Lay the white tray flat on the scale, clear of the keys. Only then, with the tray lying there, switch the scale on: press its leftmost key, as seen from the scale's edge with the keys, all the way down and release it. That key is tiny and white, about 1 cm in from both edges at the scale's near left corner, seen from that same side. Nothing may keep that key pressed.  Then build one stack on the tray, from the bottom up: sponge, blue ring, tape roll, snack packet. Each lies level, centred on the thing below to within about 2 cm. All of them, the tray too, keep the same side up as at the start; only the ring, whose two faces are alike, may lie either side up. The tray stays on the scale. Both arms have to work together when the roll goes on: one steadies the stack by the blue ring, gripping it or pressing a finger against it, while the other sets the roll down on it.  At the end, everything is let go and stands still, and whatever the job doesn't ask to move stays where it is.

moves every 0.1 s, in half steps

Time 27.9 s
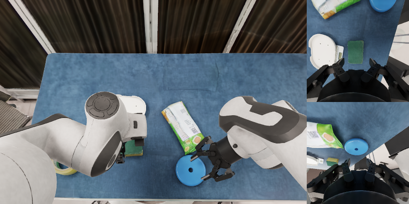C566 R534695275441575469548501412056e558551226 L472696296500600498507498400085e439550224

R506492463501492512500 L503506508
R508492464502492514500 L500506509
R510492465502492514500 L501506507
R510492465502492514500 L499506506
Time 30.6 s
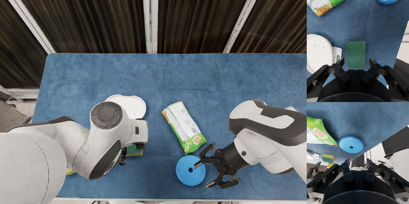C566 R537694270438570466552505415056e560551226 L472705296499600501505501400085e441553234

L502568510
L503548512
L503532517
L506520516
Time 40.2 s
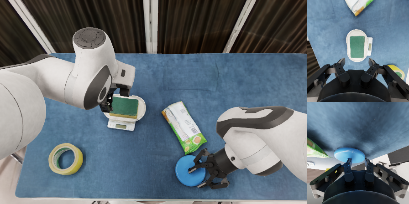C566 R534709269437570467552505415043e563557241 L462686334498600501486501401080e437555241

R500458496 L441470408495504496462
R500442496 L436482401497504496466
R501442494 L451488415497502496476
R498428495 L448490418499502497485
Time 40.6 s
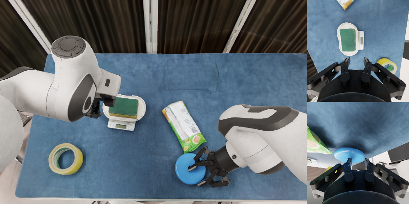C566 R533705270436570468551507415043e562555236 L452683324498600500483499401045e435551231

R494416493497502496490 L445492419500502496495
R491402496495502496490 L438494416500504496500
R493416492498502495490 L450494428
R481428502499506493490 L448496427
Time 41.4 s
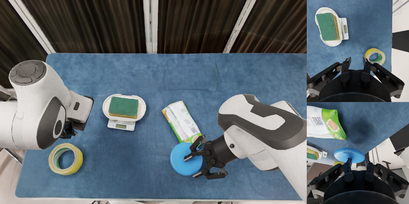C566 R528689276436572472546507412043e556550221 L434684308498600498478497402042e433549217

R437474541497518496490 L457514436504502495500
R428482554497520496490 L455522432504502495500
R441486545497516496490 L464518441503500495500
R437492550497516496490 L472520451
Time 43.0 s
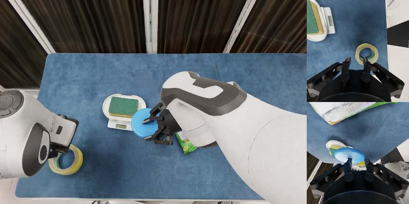C566 R492686305432573495514507401043e550553232 L424691296499600499476499403042e431548213

R429504562496518503490
R423504570496522503490
R435504558496518503490
R435510558496516503490
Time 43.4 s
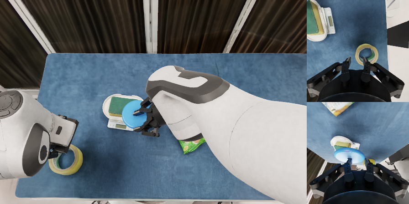C566 R483687313431572501505507400043e548555238 L424691296500600499476499403042e431548213

R440516553496516503490
R441516554496516503490
R446516550496514503490
R454514542497512501490
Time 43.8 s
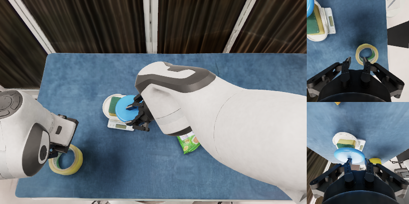C566 R476689319430572505499506400043e547559244 L424691296500600500476500403042e431548212

R461514535499510502490
R467514529499508502490
R471512524499508502490
R474512523
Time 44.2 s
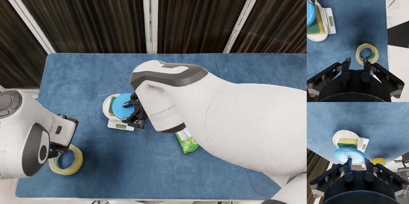C566 R472691323430571508494505400043e545562248 L424690296500600500476500403042e431548212

R476512522
R476510522502504501490
R480508519
R482506516
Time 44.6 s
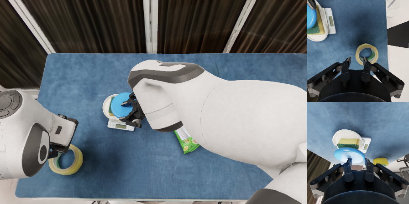C566 R471693324430571509492504400043e545563251 L424690296500600500476500403042e431548212

R485506513
R488502512
R489500510
R489498510
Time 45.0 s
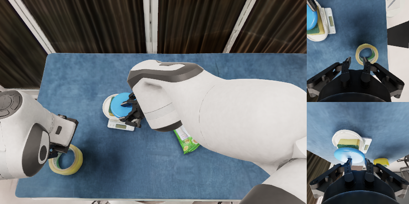C566 R470694325430571509492504400043e545564252 L424690296500600500476500403042e431548212

R489496508
R489496508
R490498506
R493500506
R498502504
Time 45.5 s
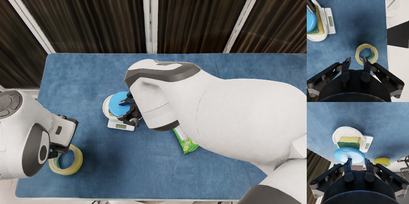C566 R469693325430571510492505400043e544564252 L424691296500600500476500403042e431548212

hold
R505502503
R504500502
hold
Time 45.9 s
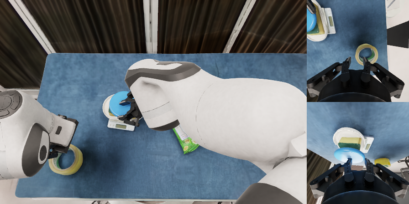C566 R469694326430571510492506401043e544564252 L424690296500600500476500403042e431548212

hold
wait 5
R501502498 L500510500
R501504498 L500518500
R499512497 L499540502
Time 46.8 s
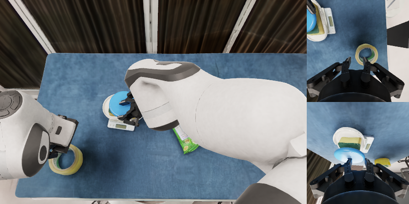C566 R469694326430571510492506401043e544564252 L424691296500600500476499403042e431548213

R497520496500502500490 L499562502
R495522496 L497580505
R497522496 L497590505
R498518499 L497584507
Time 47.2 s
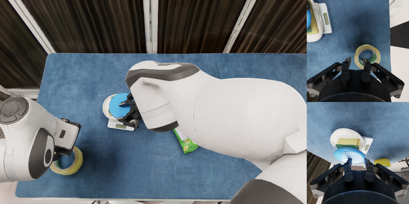C566 R468696325430570510491505401043e543565253 L424699295500600500476500403042e430549221

R498512504 L497574507
R500506504 L496554509
R500504504 L494536513
R500504504501500498514 L495522515
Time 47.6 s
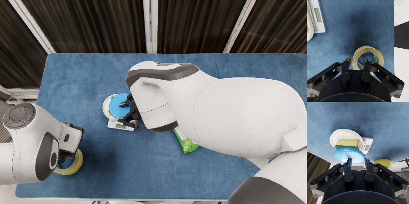C566 R468696325430570510491505401043e543566254 L424705294500600498476499403042e430551229

R501504503501500498512 L494516517
R499504502501500498512 L494512517
R500506500 L495512515
R500506500 L494512513
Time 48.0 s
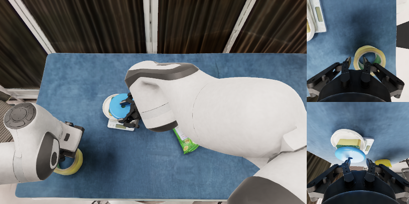C566 R468697325430571511491506401055e543566254 L424706295500600500476500403042e429551230

R499504497 L494510508
L496508505
L499504502
hold
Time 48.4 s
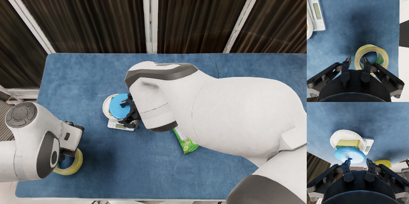C566 R468697325430571510491505401055e543566254 L424707296500600499476499403042e429552233

hold
L501496498
R500486500 L501496498500500500460
R502474501 L501496498500500500460
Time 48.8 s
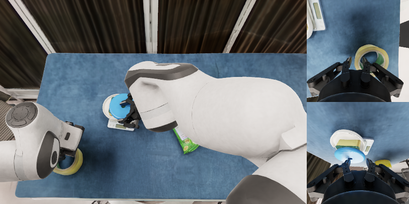C566 R468697325430571510491506401055e543566254 L424707296500600499476499403033e429552233

R519450507497500501500 L501496498500500500462
R540430510 L501496498500500500472
R540430508 L501496498500500500482
R565446508492502503500 L503490499500500500483
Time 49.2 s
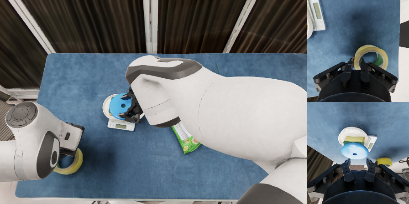C566 R470692329430571511491507401055e544564252 L424707296500600499476499403017e429552233

R585468502488500501500 L504486502500502500483
R589486498486500502500 L505484503500502500483
R588516497486500502460 L521466517
R578540495488500503460 L537450529500506500490
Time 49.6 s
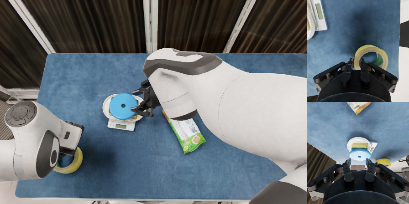C566 R481689333430571511490505401052e548562250 L424707297500600500476500403017e429552232

R554540488488498501460 L539450530500506500490
R531538486490496502460 L554448541498508499490
R514530484493494501466 L563452545498508499490
R506524487495494502475 L572452554498510499490
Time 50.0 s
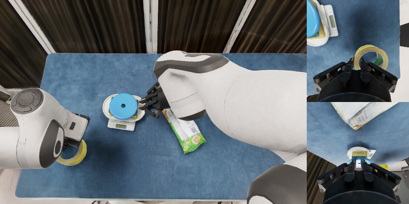C566 R487696332431572509489501401012e550565254 L430699304499600501472501404017e431551228

R503514493496496503483 L562464542498508499490
R504506495498496504492 L563464545496508498490
R504502497 L565464546496508498490
R505498498 L571462556496508498490
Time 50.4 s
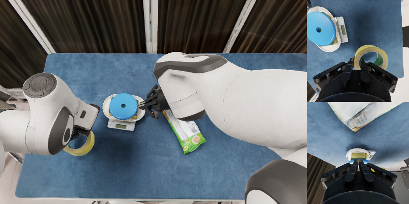C566 R487698332431572508490501401001e550565255 L438694311499600502468501405017e432550228

R505498498 L563470545496506498490
R505498498 L566474549495508497490
R506498496 L568480552495508497490
R505498498 L576482560495510497490
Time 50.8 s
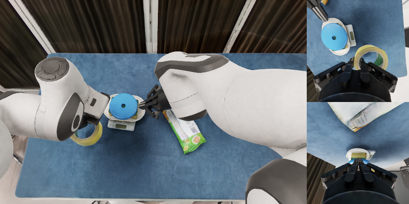C566 R487697332430571507490501400001e550565255 L445689319499600502464502407017e434551229

R504500497 L565488550495508497490
L570494553494508499490
L573498556494510499490
L580500564494510499490
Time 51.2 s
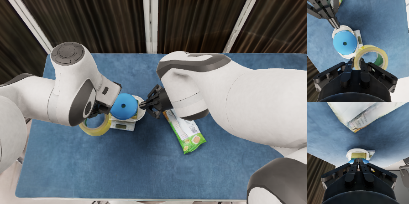C566 R488697332429570507491500400001e550565255 L454686326500600502460502408017e435552234

L567502554494508499490
L566508553496508500490
L562510551496508500490
L559510548496508500490
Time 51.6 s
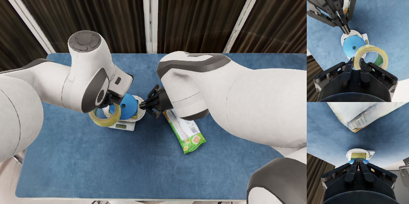C566 R488697332429570507491500400001e550565255 L461686333500600502457502410017e437555240

L557510544494508499490
L551508537494508499490
L538506527496506500490
L534506521496504500490
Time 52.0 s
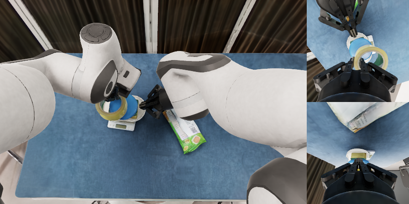C566 R488697332429570507491500400001e550565255 L467687339500600502454502411017e438557246

L532506517496504500490
L531504514496504500490
L531504514496504500490
L531504514
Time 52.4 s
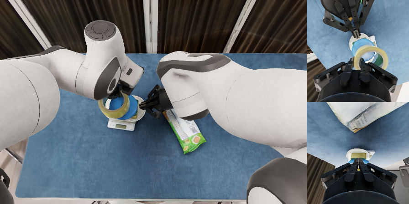C566 R488697332429570507491500400001e550565255 L469688341500600502453502412017e439559248

L533504515
L530504512
L525504507
L522504504
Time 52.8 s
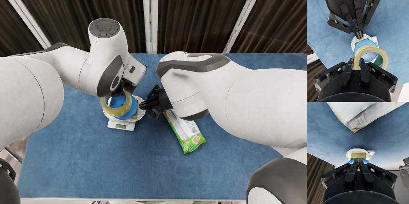C566 R487697332429570507491500400001e550565255 L471688343500600502453502412017e439560249

L519502502
L518502500
L515500501
L511500501
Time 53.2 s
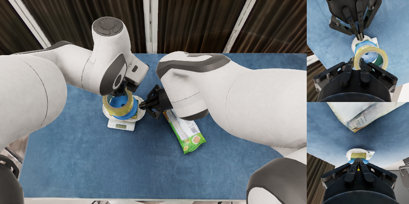C566 R487697332429570507491500400001e550565255 L472688343500600500453500412017e439560250

L504500500
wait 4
R498502499
R496504498
R492510498
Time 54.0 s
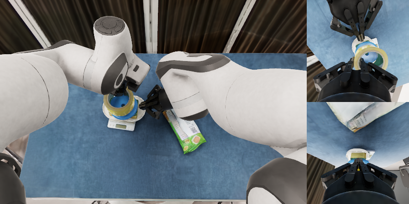C566 R487697331429570506491500400001e550566255 L473688343500600500452500412017e440560251

R489518499
R488520501 L498502499
R489520504
R490514506 L501510498
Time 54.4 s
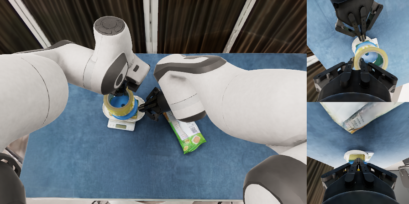C566 R486700330430571505491499400001e550566256 L473688343500600500452500412017e440560251

R493508510 L501516498
R493506514 L502524496
R493504514 L504530497
R493504514 L504528500
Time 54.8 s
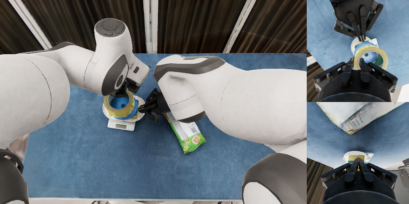C566 R486701330430571505491498400001e550567256 L473691343500600498453498412017e440561252

R493506514 L504524502
R493504514 L505516504
R493504514 L503510504
R493502514 L502506505
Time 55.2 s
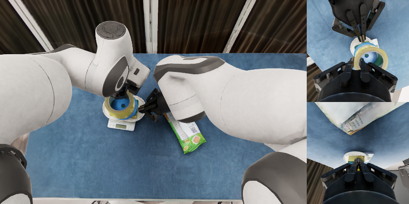C566 R486701330430571505491498400001e550567257 L473693342500600498453498412017e440562253

R493502514 L502504505
R494502513 L502504505504502500519
R496502509 L502504505504502500519
R497500505 L503504504504502500519
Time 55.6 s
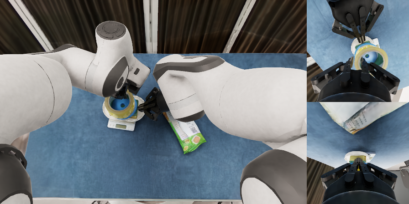C566 R486702331430571507491500400001e549568258 L473692343500600499452499412030e440562253

L503506499502502501511
L502506496
L500506496
L500504496
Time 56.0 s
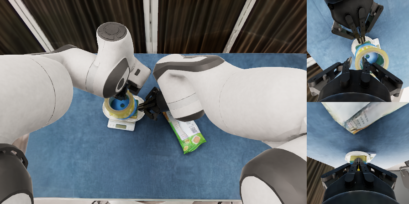C566 R486702332430571507491500400001e549568258 L474693343500600500452500413036e440562253

hold
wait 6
L500486500
R503496499 L500474500
R512486497 L500458500
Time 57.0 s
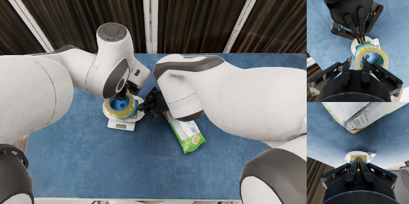C566 R486702332429571507491500400001e550568258 L474693343500600500452500413036e440562253

R521474497 L500444500
R534450494 L500434496
R547430489 L501428494
R573414472 L518418486491506496500
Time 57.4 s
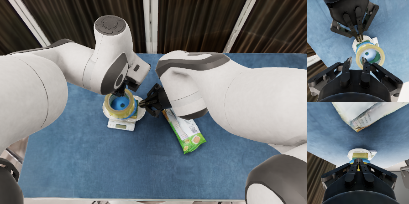C566 R488696333429570509490502401001e551565254 L473685344499600502452501413036e440559249

R594408456 L535408481484510492500
R606422444495500497540 L558422476479518488540
R609438437493500497540 L571440476476524484540
R608454431492500498540 L576460474474526481540
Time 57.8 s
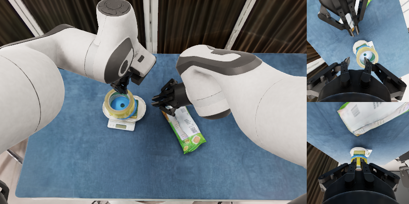C566 R501686331429570510490503401017e554558244 L479675341501600495446496416053e440558246

R582470439492498498540 L563476479477522483536
R578476442492498498540 L564494482477522483527
R580476443494498499540 L569508484476524480518
R590474441494498499540 L579516482474526476509
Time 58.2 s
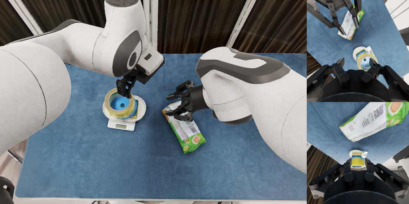C566 R511683326430570509490502401046e556555238 L485674338504599488439493421085e441558247

R576478447496498500539 L570514487476522480500
R581476445496498500531 L572518488477522478500
R582476444496496500522 L577522487476524476500
R591474439496496500514 L583526484473526474500
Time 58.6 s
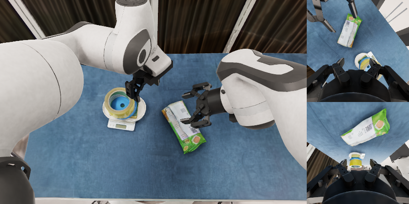C566 R523680321430571509489501401082e558553232 L494678335509597478430490429085e442562253

R574478446497496501506 L571520489476522476500
R577476445 L573522490477522474500
R578476442 L576522489477522474500
R586474439 L585524485476524471500
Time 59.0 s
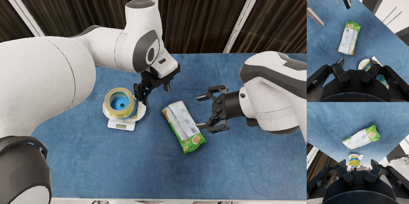C566 R533677318430571509489501401085e559551228 L501682333512595470424490436085e444566258

R572478446 L574518488479520475500
R567478447 L576520489478522472500
R560482449 L573520490479520470500
R554484450 L573520490479520470500
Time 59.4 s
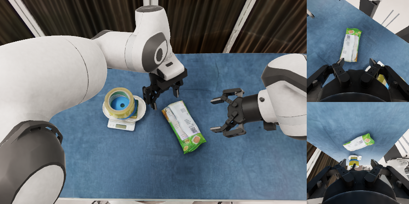C566 R544675314430571509489502401085e560550224 L509688330516591462417491444085e445572264

R549486452 L568516492480518473500
R535488459 L555506495482514476500
R524492463 L547502498486510478500
R516494466 L543498498488510479500
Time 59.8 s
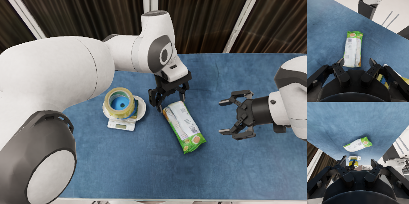C566 R550673312430571509489502401085e561550222 L515693329519587455413493450085e447577269

R514494467 L538498498488508479500
R513494468 L538496498487508481500
R513494468 L538496498487508481500
R513494468 L538496498489508481500
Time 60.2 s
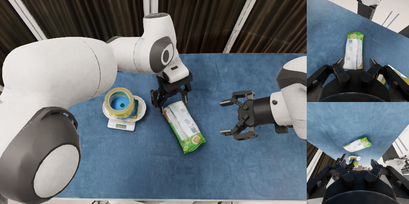C566 R550673311430571509489502401085e561550221 L517695328520586453412495453085e447580271

R513496468 L536492499489506481500
R510496469 L531490499491504482500
R510496469 L527488499490504484500
R507496470 L524486500492504485500
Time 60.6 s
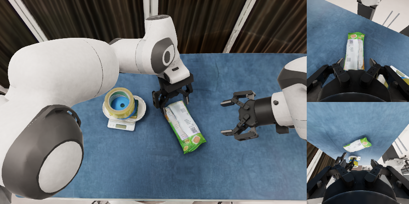C566 R551673311430571509489502401085e561550221 L518697328521585452411496454085e447582272

R507496470 L524484500492504485500
R507496475 L524482500492504485500
R504496482 L524480500493502486500
R502498492 L524480500493502486500
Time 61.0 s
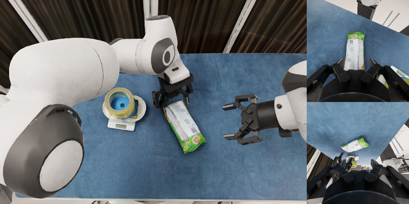C566 R552672307429570507490500400085e561550220 L519697328521585451411496454085e447582273

L522480499493502486500
L517484501494502489500
L510490502495502491500
L503496504496500494500
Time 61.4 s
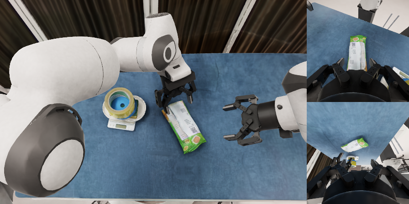C566 R552672307429570507491500400085e561549219 L522695328525583449410499455085e447583273

hold
hold
hold
hold
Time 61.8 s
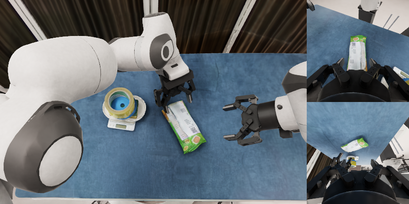C566 R552672307429570507491500400085e561549219 L521695328526582448411500455085e447584274

L502498496
L502498496
hold
hold
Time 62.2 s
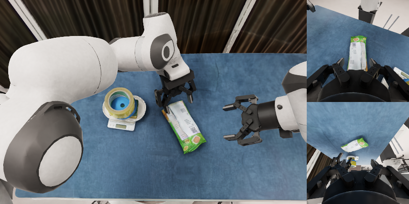C566 R552672307429570507491500400085e561549219 L522695328526581448411501455085e447584274

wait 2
L501504494
L504508486501502503500
L513524468
L521538450501506503500
L527550442501506503500
L528554445504506502500
